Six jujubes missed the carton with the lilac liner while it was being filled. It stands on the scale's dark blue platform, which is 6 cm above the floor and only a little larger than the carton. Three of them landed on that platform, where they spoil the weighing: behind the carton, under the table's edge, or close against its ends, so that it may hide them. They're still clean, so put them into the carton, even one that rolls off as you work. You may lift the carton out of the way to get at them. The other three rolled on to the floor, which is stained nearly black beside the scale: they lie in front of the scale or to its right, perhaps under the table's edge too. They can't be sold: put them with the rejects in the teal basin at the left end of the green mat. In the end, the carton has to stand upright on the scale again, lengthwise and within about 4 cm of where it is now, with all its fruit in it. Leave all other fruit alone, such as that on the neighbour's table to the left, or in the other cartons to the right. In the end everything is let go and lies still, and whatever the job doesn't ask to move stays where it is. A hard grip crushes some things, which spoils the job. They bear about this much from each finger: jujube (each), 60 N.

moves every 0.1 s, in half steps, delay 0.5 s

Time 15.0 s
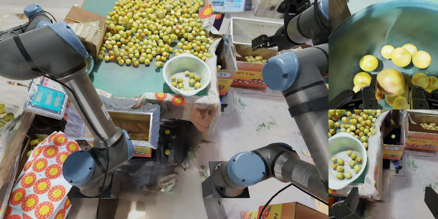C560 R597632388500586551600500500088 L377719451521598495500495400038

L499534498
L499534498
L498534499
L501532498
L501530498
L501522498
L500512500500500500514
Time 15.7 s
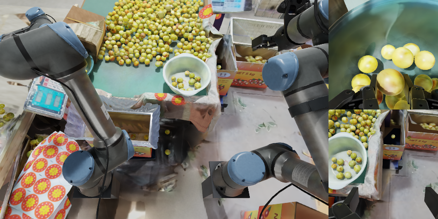C560 R597632388500586551600500500088 L377723451521598496500496400038

L500504500500500500510
L500502500500500500510
hold
hold
hold
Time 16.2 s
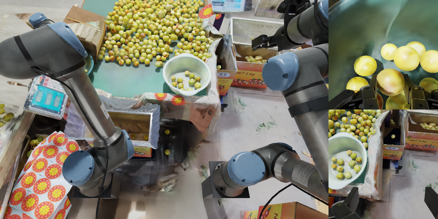C560 R597632388500586551600500500088 L377730450521598496500496400038

hold
hold
hold
hold
hold
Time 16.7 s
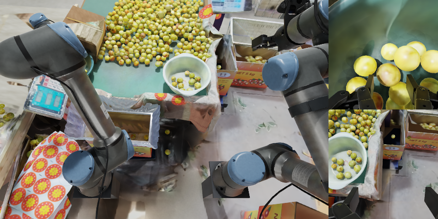C560 R597632388500586551600500500088 L377730450521598496500496400048

L500488500
L500476500
L500466500
L499466502
L499466502500500500513
L499464502500500500513
L499462502500500500512
L499470502
L499482502
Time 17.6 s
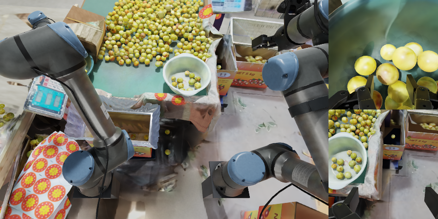C560 R597632388500586551600500500088 L377727450522598495500495400048

L499490502
L499494502
L500494500
L500494500
L500494500
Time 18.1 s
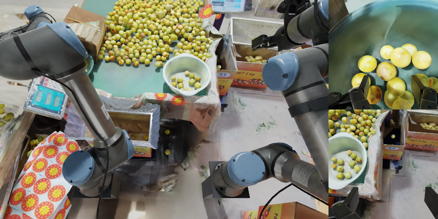C560 R597632388500586551600500500088 L377721450522597495500495400061

hold
hold
hold
hold
hold
L524488496499504502500
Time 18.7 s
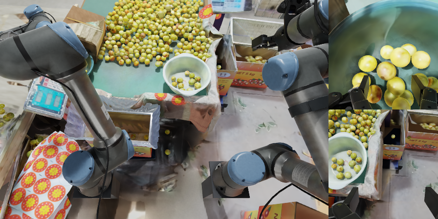C560 R597632388500586551600500500088 L377720450522598495500495400061

L589460480496514505500
L677422448490528512500
L745392405487540517500
L671424426492530512500
L677422396494534515500
L692420357493540519500
L667428373493534517500
L631442367496532515500
L616452354496534515500
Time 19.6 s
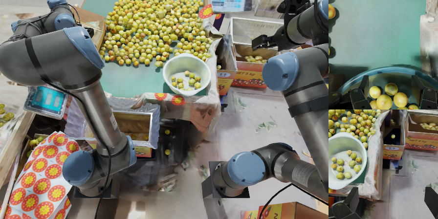C560 R597632388500586551600500500088 L408705440513598487483489402061

L629446325496542520500
L570470385499526512500
L529488448498512506500
L506498487
hold
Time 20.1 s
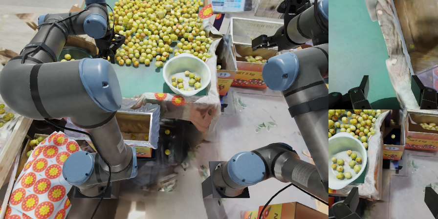C560 R597632388500586551600500500088 L443690412497598481460482410061

hold
hold
L526538491494500498500
L592630455481504493500
L670736386462506487500
